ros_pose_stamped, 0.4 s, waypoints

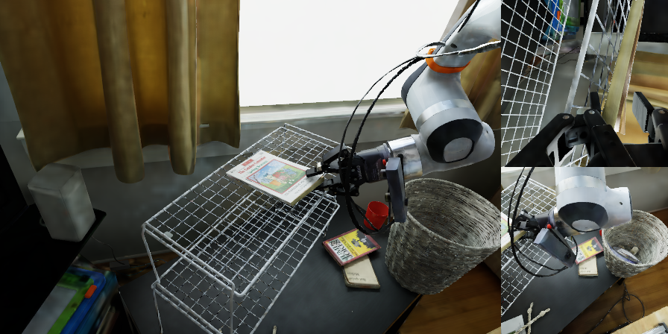R 483 86 417, 40 81 -43, 19 39 90, 37. Camera 11 445 870, 74 -31 -60, -34 -94 7
pose: {position: {x: 0.4834, y: 0.0857, z: 0.4172}, orientation: {x: 0.193, y: 0.824, z: 0.518, w: 0.121}}
gripper: {position: 0.0374}

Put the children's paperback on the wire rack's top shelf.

pose: {position: {x: 0.4767, y: 0.0720, z: 0.4179}, orientation: {x: 0.193, y: 0.826, z: 0.516, w: 0.119}}
gripper: {position: 0.0379}
